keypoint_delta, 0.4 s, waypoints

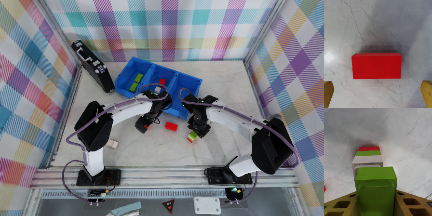R 159 772 304, 3 100 -3, 70 -4 -71, 31. L -85 792 374, -20 97 14, 58 1 81, 94. Camera 852, -1 87 50, 100 1 0

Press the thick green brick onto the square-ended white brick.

R498500503517498484474502528 L500500500503500504497500496
